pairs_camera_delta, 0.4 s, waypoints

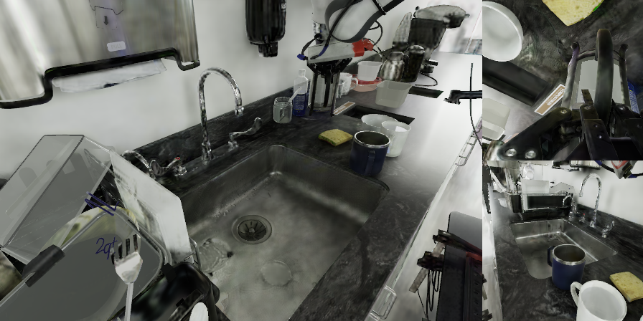R 285 -266 851, 26 53 81, -96 4 29, 14. Camera 441, -4 -84 -53

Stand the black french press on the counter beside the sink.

position x=+0 y=+2 z=+47 rotation rx=+0.4 ry=+9.7 rz=+4.5 grip=-14
